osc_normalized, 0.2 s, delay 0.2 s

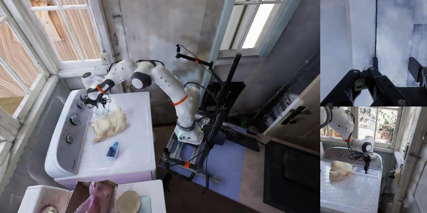R 725 99 10, 0 0 -100, 84 54 0, 52. Camera -124 664 1041, 29 -58 -76, -90 -44 0

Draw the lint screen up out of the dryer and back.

[0.002, 0.002, 0.090, 0.000, 0.000, 0.000, 0.60]
